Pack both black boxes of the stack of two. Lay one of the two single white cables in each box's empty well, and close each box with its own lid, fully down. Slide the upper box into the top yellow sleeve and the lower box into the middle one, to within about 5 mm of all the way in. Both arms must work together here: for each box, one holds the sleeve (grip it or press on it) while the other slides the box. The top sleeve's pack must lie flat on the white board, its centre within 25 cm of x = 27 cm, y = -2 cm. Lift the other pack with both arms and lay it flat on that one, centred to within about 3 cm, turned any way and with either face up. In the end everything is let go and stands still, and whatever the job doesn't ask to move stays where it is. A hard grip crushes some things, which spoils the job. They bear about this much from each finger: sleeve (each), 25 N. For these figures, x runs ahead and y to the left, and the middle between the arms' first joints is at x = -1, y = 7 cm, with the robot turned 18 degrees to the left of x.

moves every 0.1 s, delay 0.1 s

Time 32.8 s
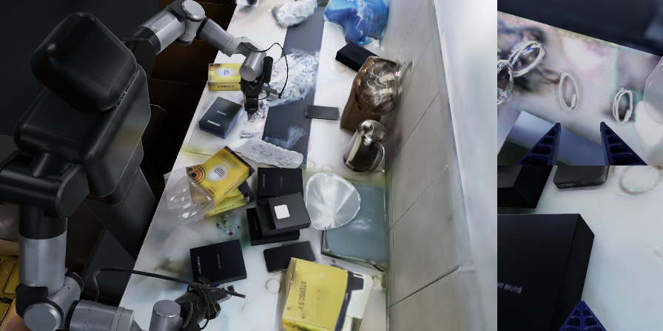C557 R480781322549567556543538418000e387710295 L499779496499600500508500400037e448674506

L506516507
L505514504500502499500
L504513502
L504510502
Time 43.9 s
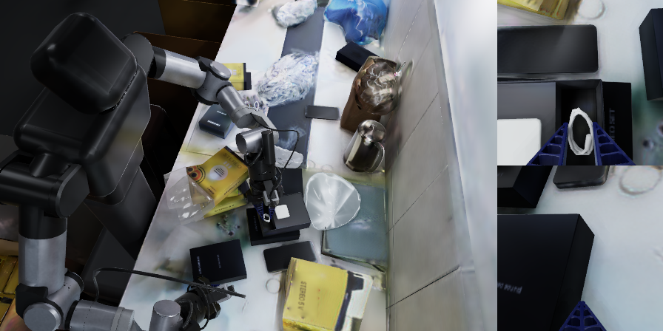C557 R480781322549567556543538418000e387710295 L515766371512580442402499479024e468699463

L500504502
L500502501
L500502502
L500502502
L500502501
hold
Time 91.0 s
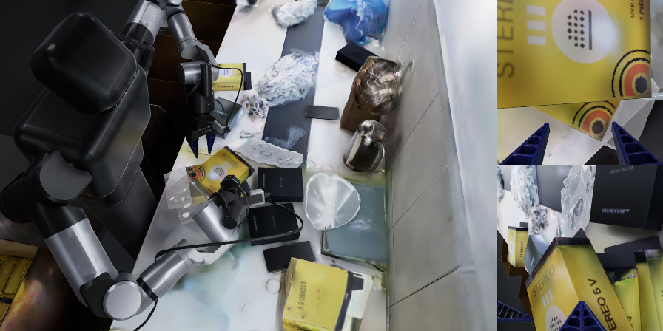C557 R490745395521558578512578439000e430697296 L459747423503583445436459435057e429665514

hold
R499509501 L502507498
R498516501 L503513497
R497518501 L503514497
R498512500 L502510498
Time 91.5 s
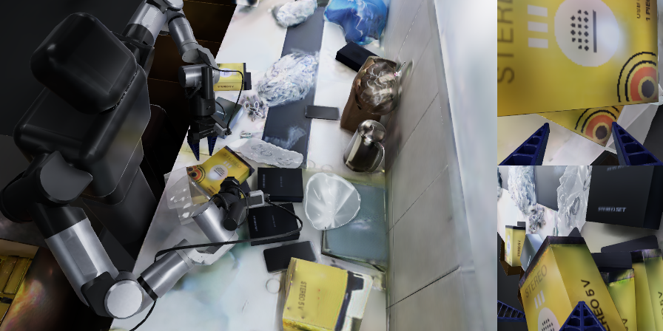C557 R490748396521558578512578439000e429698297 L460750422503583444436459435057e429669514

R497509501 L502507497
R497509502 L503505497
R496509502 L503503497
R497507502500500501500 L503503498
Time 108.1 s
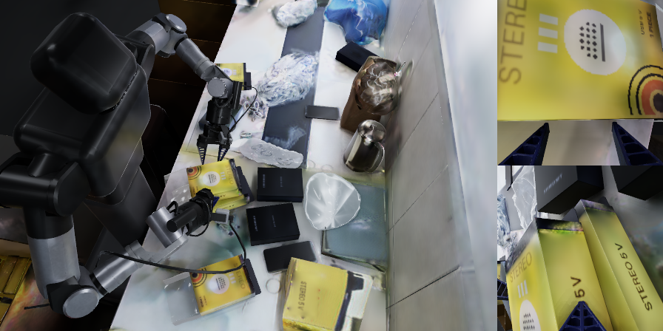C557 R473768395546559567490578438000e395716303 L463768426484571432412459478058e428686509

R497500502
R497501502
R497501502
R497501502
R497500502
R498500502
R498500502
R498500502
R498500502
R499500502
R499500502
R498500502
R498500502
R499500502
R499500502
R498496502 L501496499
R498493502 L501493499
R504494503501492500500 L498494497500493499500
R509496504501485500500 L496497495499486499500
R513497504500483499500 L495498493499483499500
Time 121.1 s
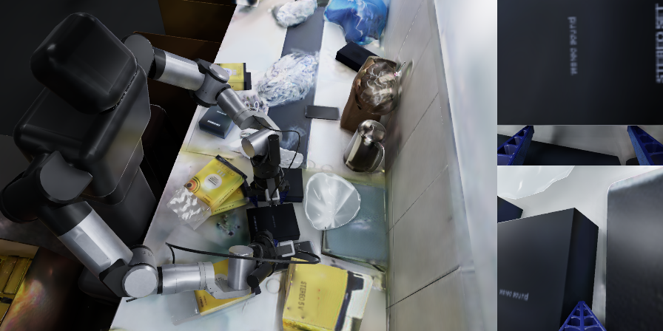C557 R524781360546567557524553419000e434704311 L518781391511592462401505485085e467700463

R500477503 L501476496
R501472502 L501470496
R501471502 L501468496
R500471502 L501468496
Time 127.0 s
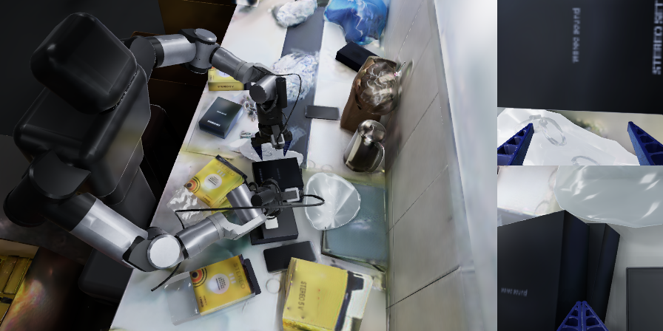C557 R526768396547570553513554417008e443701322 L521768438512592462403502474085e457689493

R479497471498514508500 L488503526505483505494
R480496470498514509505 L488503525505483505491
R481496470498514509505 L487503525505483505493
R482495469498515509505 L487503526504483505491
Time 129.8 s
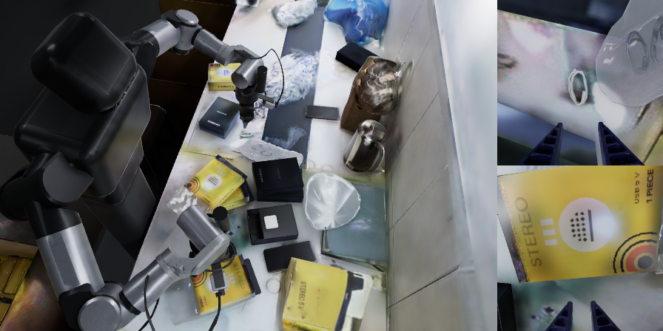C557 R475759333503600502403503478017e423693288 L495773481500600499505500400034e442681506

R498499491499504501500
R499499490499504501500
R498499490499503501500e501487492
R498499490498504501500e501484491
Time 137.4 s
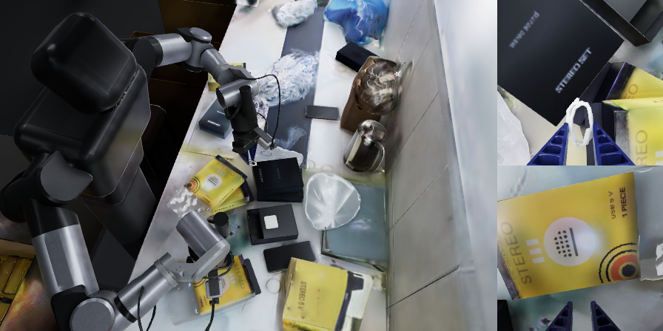C557 R472758329499600500401500484017e423687285 L501756421517593468433487427023e454691494

L504502468496512495500
L502502469497510496500
L502504471497510496500
L503506467496512495500
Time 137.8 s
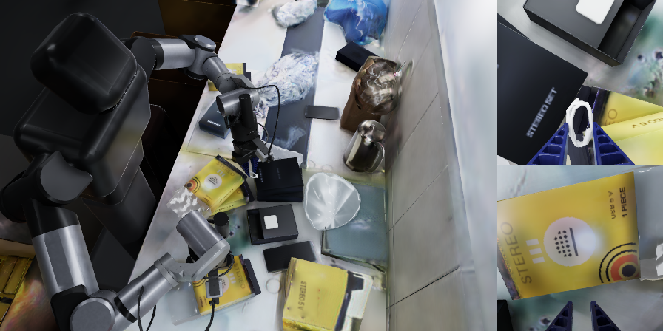C557 R472758329499600500401500484017e423687285 L502757407517590460420489441023e457695488

L502506471497511496500
L503507471497511496500
L504509468497512496500e504513479
L502509471497510497500e503512480
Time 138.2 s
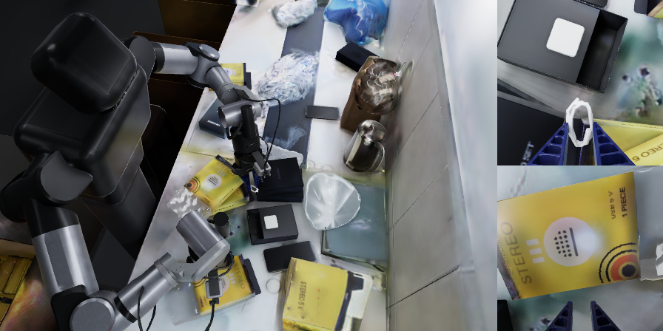C557 R472758329499600500401500484017e423687285 L503760393515587453410492457023e460699480

L503508471497510496500
L504508471497511495500
L502508472497510496500
L502505485498505498500
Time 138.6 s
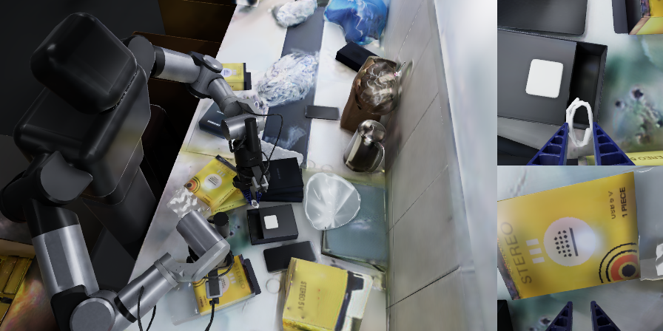C557 R472758329499600500401500484017e423687285 L504763383513584447405496470023e461702473

L501504487498504499500
L501504486498505499500
L500504486499505499500
L501503489499504498500
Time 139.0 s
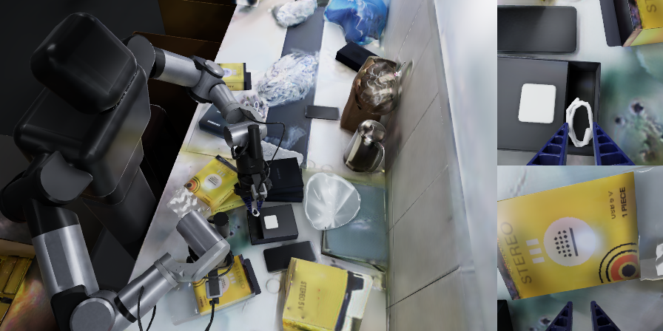C557 R472758329499600500401500484017e423687285 L505765376510582444402498478023e463703469

L501502490499503499500
L501502493499503499500
L501502494
L500502495499501500500
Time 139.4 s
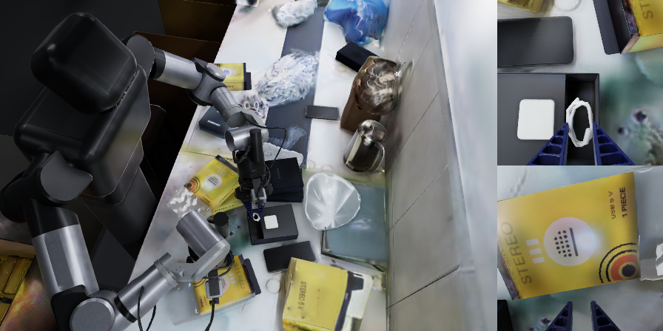C557 R472758329499600500401500484017e423687285 L505766373510581443402499482023e463703466

L500501495499502500500
L500501496
L500501495500502499500
L500501497
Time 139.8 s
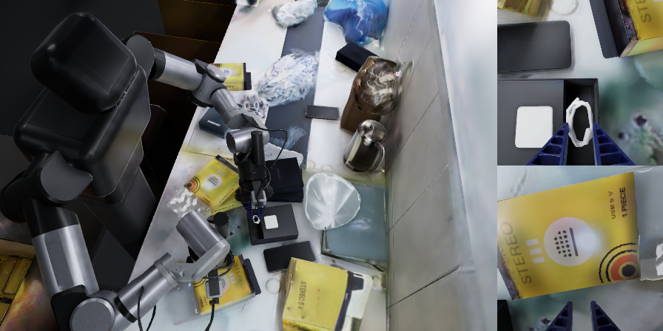C557 R472758329499600500401500484017e423687285 L505766371509581442401500485023e464704465

hold
hold
hold
L501512500
L502521500500499500500
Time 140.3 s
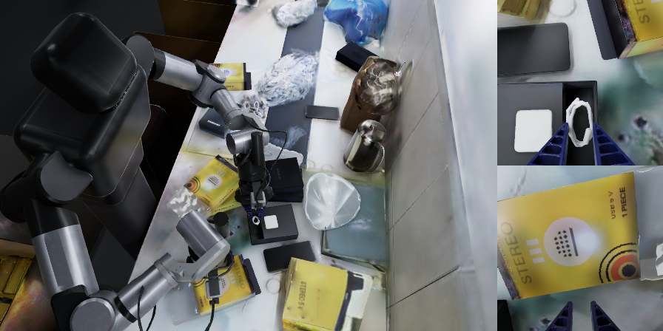C557 R472758329499600500401500484017e423687285 L506767370509580441401501486023e464704464

L499523501
L500518501
L500510501
L499509501
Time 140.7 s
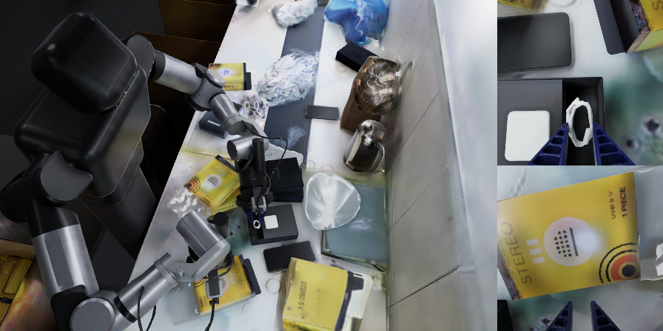C557 R472758329499600500401500484017e423687285 L506774370509581442401500485023e462706462

L499509500
L498510501
L499506501
L499505501
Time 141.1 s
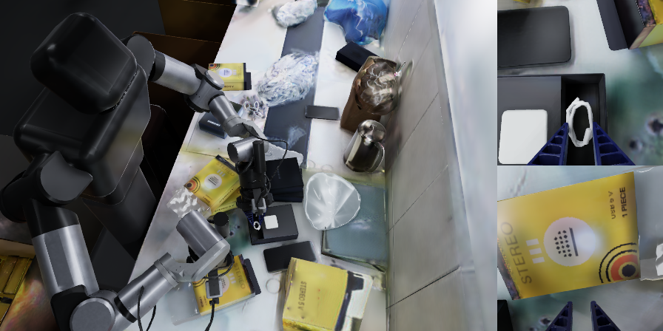C557 R472758329499600500401500484017e423687285 L506777370509581442401500485023e462707462

L499506500
L499507500
L499507501
L499506501
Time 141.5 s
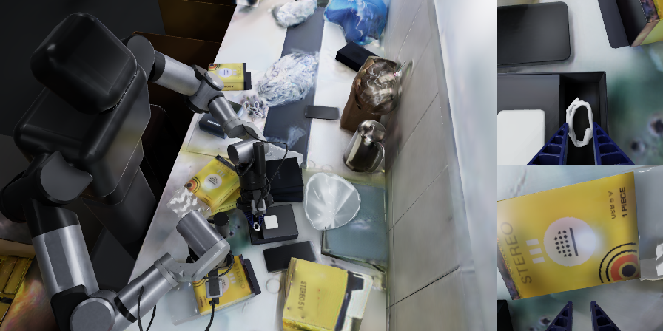C557 R472758329499600500401500484017e423687285 L506779370509581442401500485023e461707461

L498505501
L499503501
L499502501
L499502501
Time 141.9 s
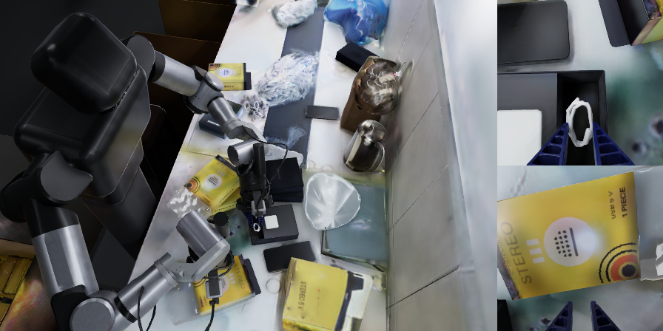C557 R472758329499600500401500484017e423687285 L506780370509581441401500485023e461708461

L499502501
L500502501
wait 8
L499501501500499501490
hold
hold
hold
hold
L500501501500500500514
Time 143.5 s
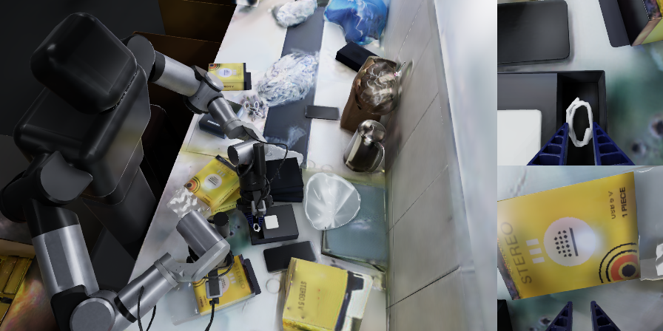C557 R472758329499600500401500484017e423687285 L506780370509580441401500484023e461708461

L500501501500500500506
hold
L500501501500500500505
L500501501500500500505
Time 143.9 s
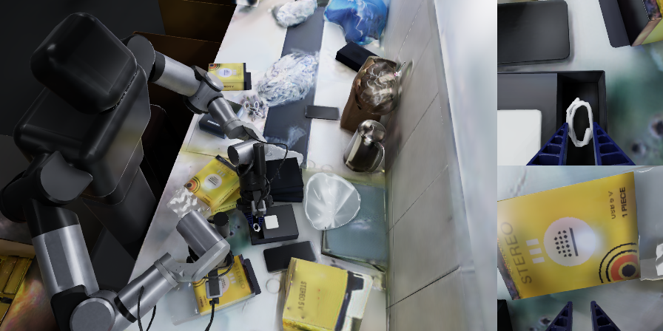C557 R472758329499600500401500484017e423687285 L506780370509580441401500484024e461708461

L500490501501500500505
L500478501
L501470499
L503467497
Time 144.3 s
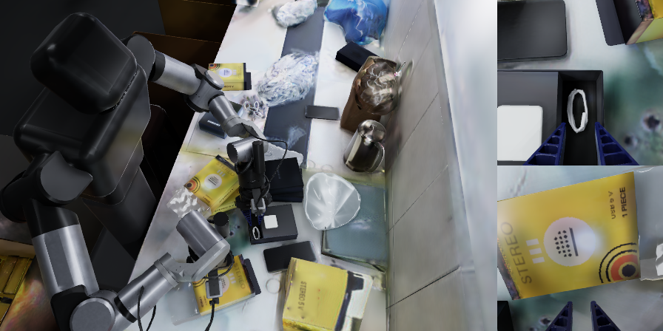C557 R472758329499600500401500484017e423687285 L505774371508581443401499484028e462706462

L503479498
L503490497
L501496498
L501496498
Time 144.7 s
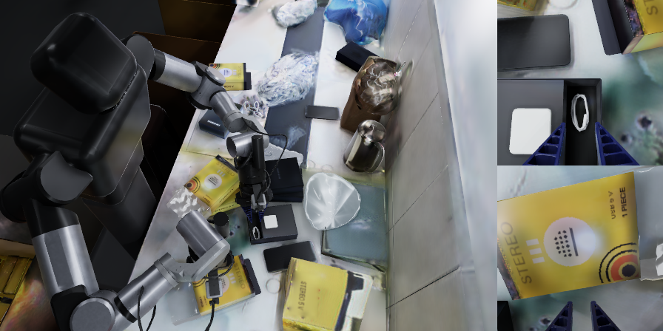C557 R472758329499600500401500484017e423687285 L505770371509581442401499484028e463705464

L501496498
L501496498
L501497499
L501498499
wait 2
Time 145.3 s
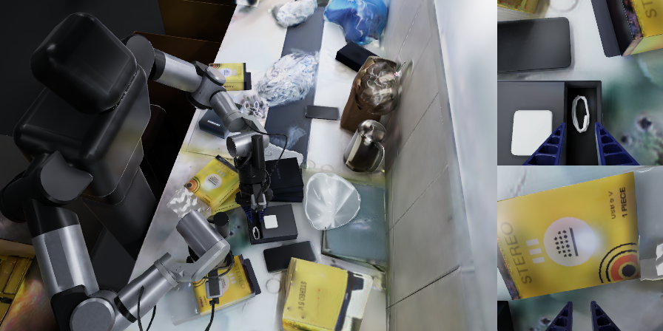C557 R472758329499600500401500484017e424687285 L506769371509581442401500484028e463704464

hold
hold
R507504511 L504494513501500500515
R515508523 L507488527502500500515
R518509529 L511486534503500499508
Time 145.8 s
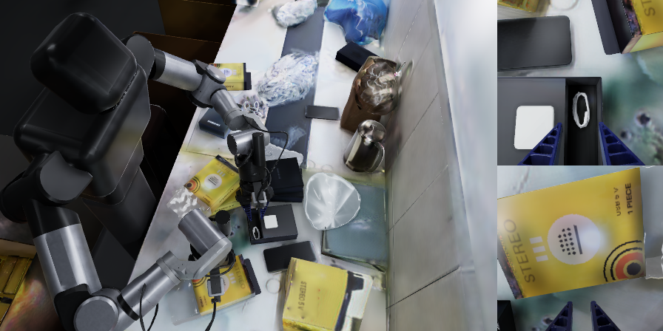C557 R475760333500600500401500484017e426688287 L507766376509582443401500484042e464703466

R511506517 L505492520
R511506517 L505492521502500500514
R515508523500501500500e521498517 L505489528503500500514
R518509529e525498522 L511487535503500499508
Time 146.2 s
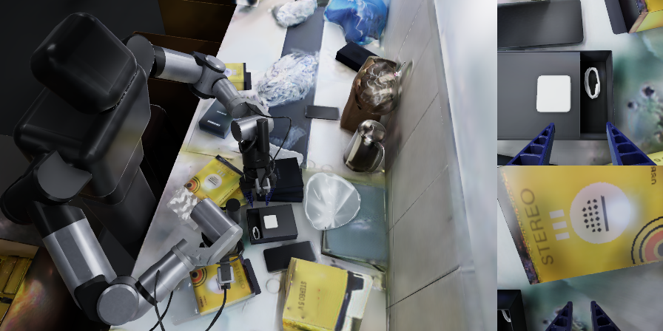C557 R481763342500600501401500484017e433691294 L510762386509584446401501484055e464699473

R512505516 L505492520
R511506518 L506495522502500500511
R515508523 L506494529503500500511
R518509529 L511493537504499499506
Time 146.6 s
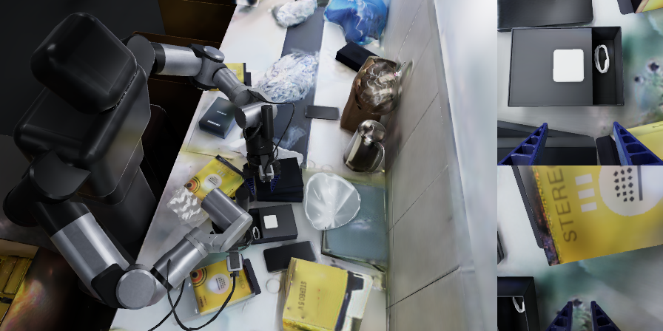C557 R486765349500600501401500484017e439691301 L512759395509585448401501485062e464695479

R512506517 L505496522
R511506518 L505500523502500500511
R515508523499501501500 L506502530503501500511
R518508529 L511503538504499500507e493496512
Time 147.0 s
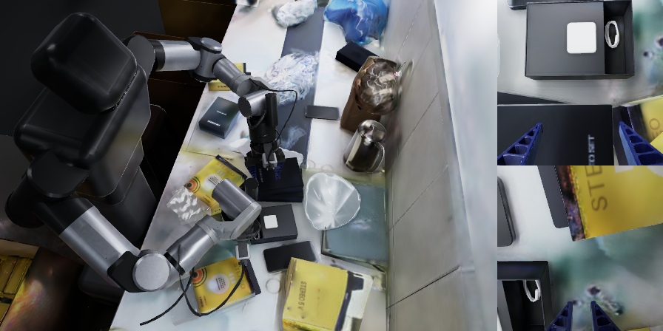C557 R492768360499600501401499485017e445692311 L516757408510587452401503485075e462692485

R513505516 L506502523e495500506
R512506516 L505505524502499500509
R516509523 L507507531503500500508
R516508527 L510509536504499500505
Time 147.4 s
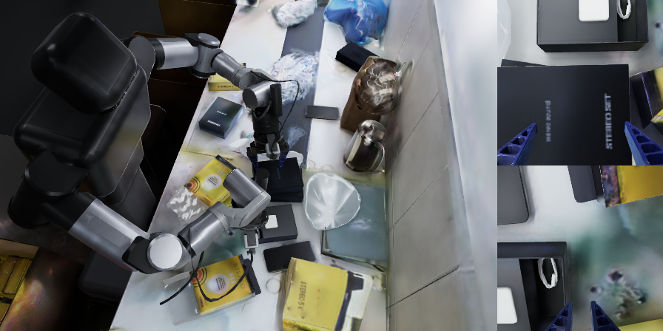C557 R498771369499600500401499485017e450692322 L518758419510589455401504485083e460690488

R512505516 L506506523
R505502505 L504506519502500500506
L504506519502500500505
L505506519
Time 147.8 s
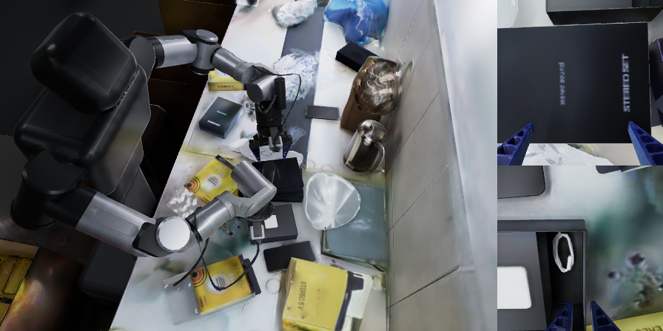C557 R501773373499600500401499485017e452691329 L520760427510590457401504485087e459689490

L504504515
L503504512501500500500
Re503495498 L502504510
Re503494497 L501503508
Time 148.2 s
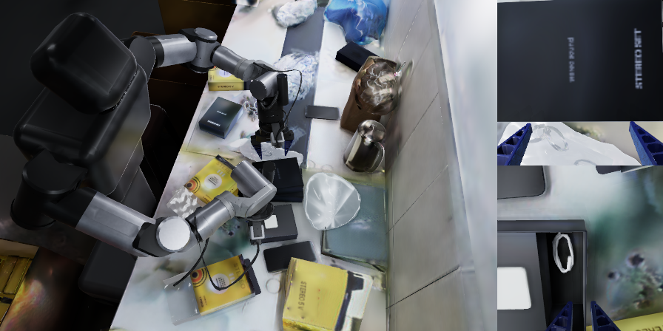C557 R500773373499600500401499485017e453691329 L522761432510590458401504485088e459688491

R502500499 L501503508501500500500
L502502507
L502502507
L501502507
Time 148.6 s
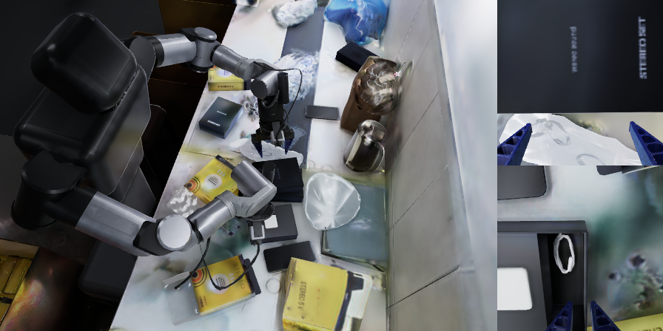C557 R501773373499600500401499485017e453690329 L522762435510591459401505486088e459688492

L501502506501499500500
L500502504
L500502502
L500502502
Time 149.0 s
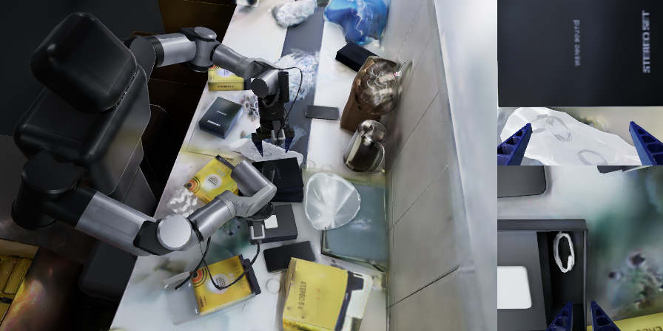C557 R501773373499600500401499485017e453689329 L523762436510591460401505485088e458688492

L500502502
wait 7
R498510500
R497517500
R495519500
R497515500
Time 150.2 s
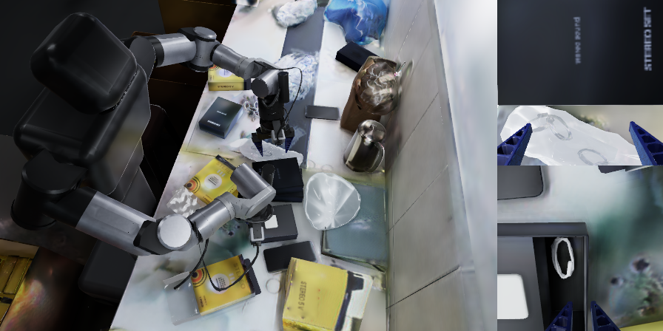C557 R500777373499600500401499485018e453691330 L523763436511591460401505485088e458688492

R498513500
R498511500
R498507500
R498506500
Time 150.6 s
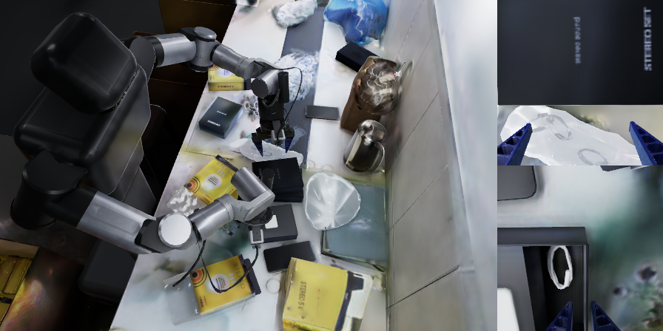C557 R500781373499600500401499486017e452692332 L523763436511591460401505485088e458688492

R498507501
R498508501
R498508500
R499507500e501498501
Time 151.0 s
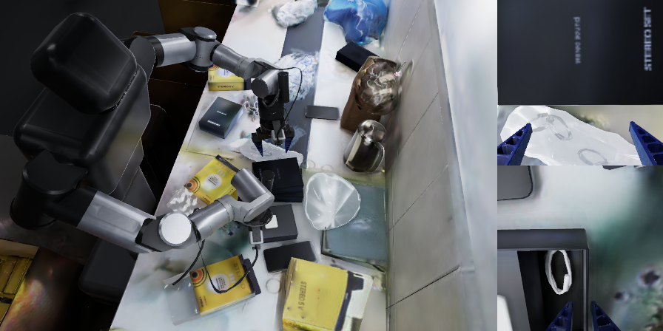C557 R500784373499600500401499486017e452693333 L523763436511591460401505485088e458688492

R498505500e502497500
hold
hold
hold
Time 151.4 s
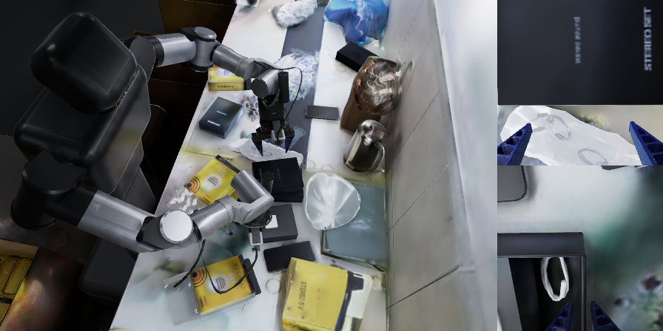C557 R500785373499600500401499485017e452692333 L523763436511591460401505485088e458688492

hold
R500500501500500500482
R500500501500500500482
R500500500500500500494
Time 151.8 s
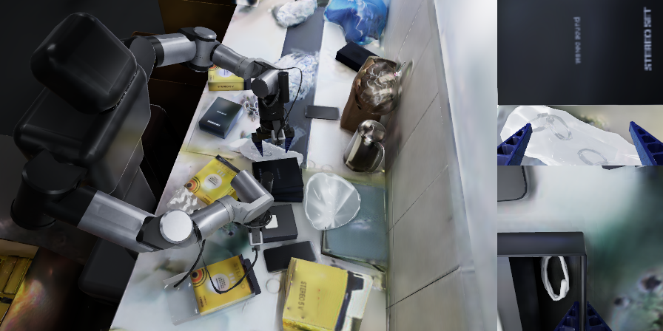C557 R500785373499600500401499485002e452692333 L523763436511591460401505485088e458688492

hold
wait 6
R499493499
R497485497
R488476487
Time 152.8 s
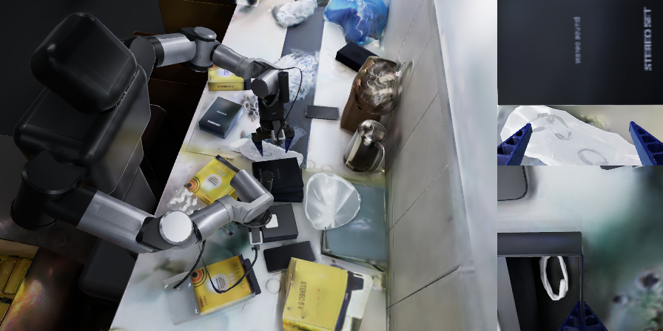C557 R499783373499600500401499485002e452692330 L523763436511591460401505485088e458688492

R481470479
R476469474
R475470476501498499499
R476477476
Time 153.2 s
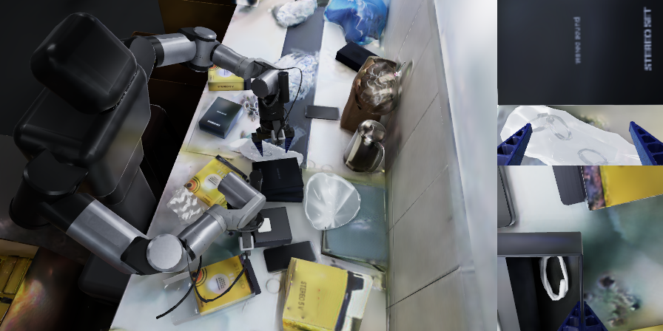C557 R492772363499600500401499486002e449689315 L523763436511591460401505485088e458688492

R476484477
R480489481
R481494479e481502477
R478497476e477503475
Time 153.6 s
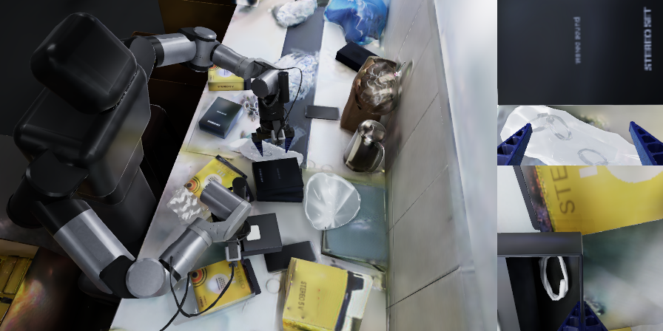C557 R482766353499600500401499484002e441687300 L523763436511591460401505485088e458688492

R480498477
R480498478
R478498477
R479500478500499500499
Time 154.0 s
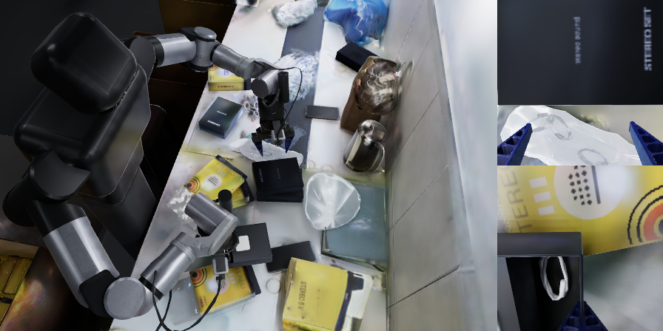C557 R473766342499600500401499485002e432686291 L523763436511591460401505485088e458688492

R480499479
R478499476
R480499478
R480499479e474495485
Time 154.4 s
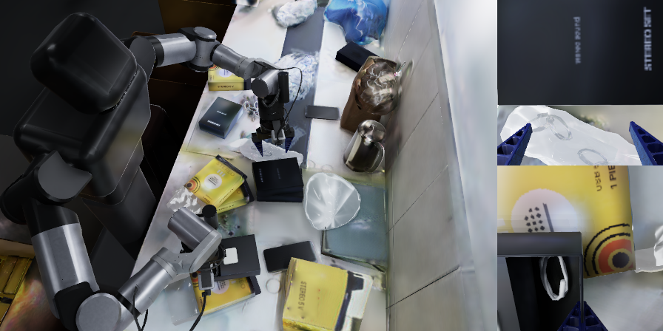C557 R464766333499600500401499484002e422683282 L523763436511591460401505485088e458688492

R479499476500499499499e470493484
R480499477
R482499480
R483499481
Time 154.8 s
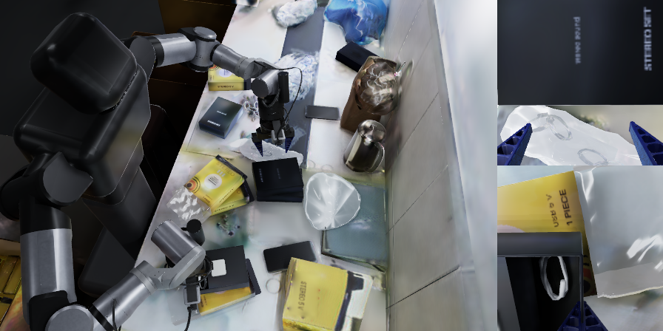C557 R457766325500600500401500483002e413680277 L523763436511591460401505485088e458688492

R484500482500499500499
R488499487
R493499492
R496503495
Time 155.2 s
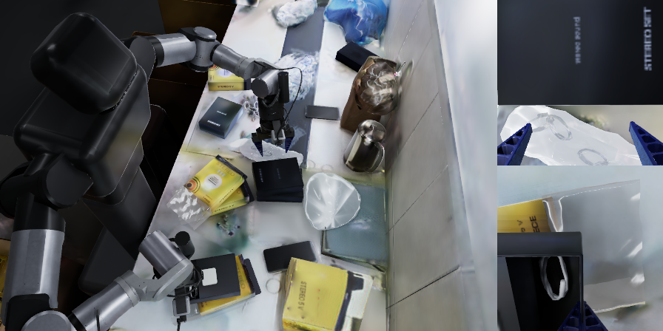C557 R451766319500600500402500482002e406675274 L523763436511591460401505485088e458688492

R497506496
R497507495
R498505496
R500505497
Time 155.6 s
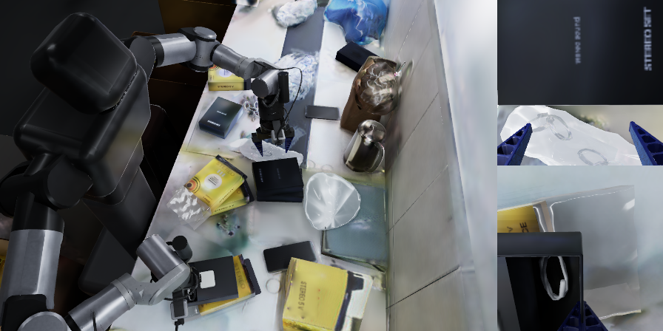C557 R450768318500600500402500482002e405675273 L523763436511591460401505485088e458688492

R500505498
R500506500
R500506500
R501504500
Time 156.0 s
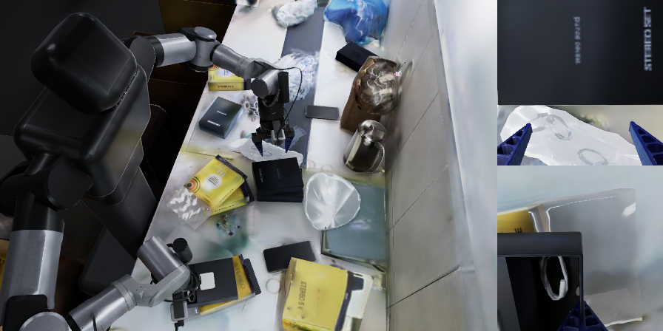C557 R449771317500600500402500482002e404676273 L523763436511591460401505485088e458688492

hold
hold
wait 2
R500500499500500500514
R500500499500500500513
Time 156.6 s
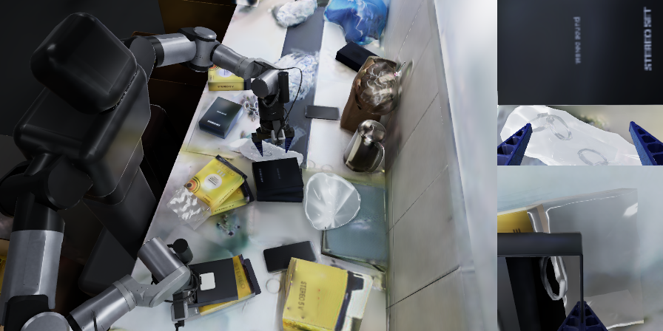C557 R449771317500600500402500482003e405676274 L523763436511591460401505485088e458688492

R500500500500500500509
hold
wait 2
R500488500
R500475500
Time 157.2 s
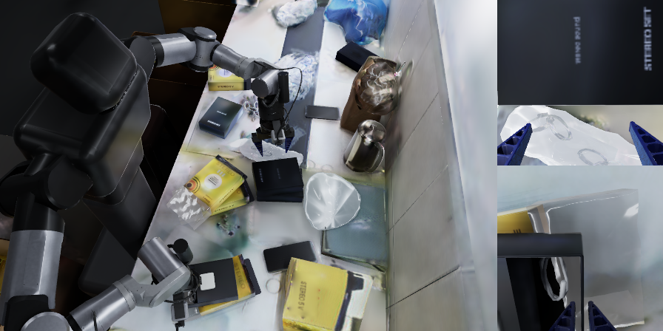C557 R449770317499600500402499482013e405675273 L523763436511591460401505485088e458688492

R513475509501498498500
R522481519503497495500
R517489516503498496500
R517494517503498496500
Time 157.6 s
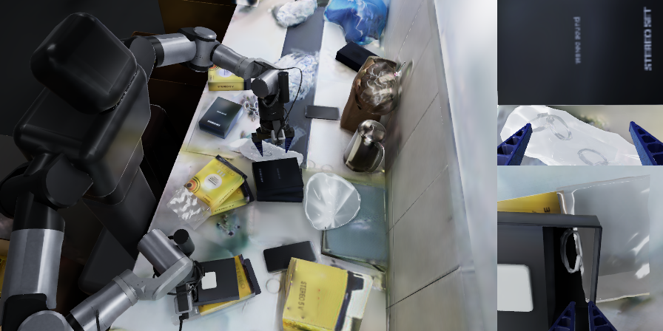C557 R454762321503600502402503480013e407674273 L523763436511591460401505485088e458688492

R522497523503497495500
R527496526504496495500
R517498516503497497500
R517498515502498497500e508513507
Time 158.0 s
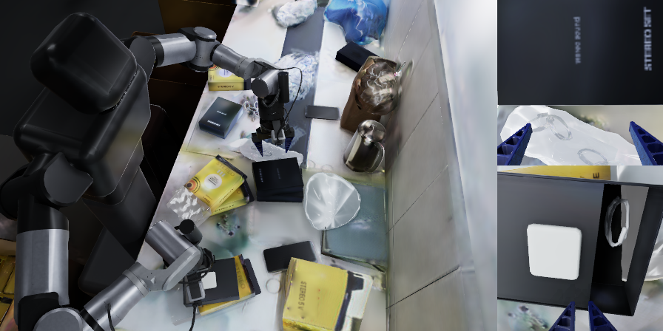C557 R463761331509599508404511476013e413679276 L523763436511591460401505485088e458688492

R522497521503497495500e511517510
R526496527505496494500
R517498516503498497500
R517498516502498497495
